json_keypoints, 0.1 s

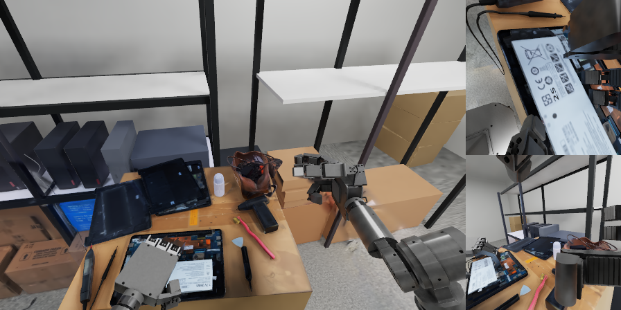R 502 -179 264, 30 95 1, -73 22 64, 124, tips -61 -28 152, -102 -168 146, -78 -190 142, -6 -90 64. L 342 177 37, -2 4 -100, 98 21 -1, 75, tips -57 72 136, -80 166 130, -48 173 130, -11 105 33. Base. Camera 54 1 646, 81 0 -58, -1 -100 0
{"right": {"points": [466.7, -293.7, 263.1, 555.1, -195.1, 218.0, 449.7, -163.2, 310.3], "thumb": [-60.5, -28.1, 151.9], "index": [-102.0, -168.3, 146.2], "middle": [-78.2, -189.6, 142.3], "ring": [-5.7, -90.0, 63.6]}, "left": {"points": [344.4, 172.2, 156.4, 388.7, 187.0, 36.2, 296.1, 166.9, 36.9], "thumb": [-57.0, 71.6, 136.3], "index": [-79.6, 166.3, 130.4], "middle": [-47.7, 173.1, 130.1], "ring": [-11.0, 105.1, 32.6]}, "base": [0.0, 0.0, 0.000]}

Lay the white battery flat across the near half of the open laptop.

{"right": {"points": [466.6, -293.7, 263.1, 555.3, -195.3, 218.0, 449.6, -163.2, 310.5], "thumb": [-60.5, -28.3, 151.9], "index": [-102.2, -168.7, 146.1], "middle": [-78.6, -190.2, 142.2], "ring": [-5.7, -90.1, 63.9]}, "left": {"points": [344.4, 172.4, 156.7, 388.3, 187.0, 36.4, 296.6, 167.0, 37.1], "thumb": [-56.8, 71.7, 136.1], "index": [-79.4, 166.0, 130.4], "ring": [-11.1, 105.1, 32.3]}}
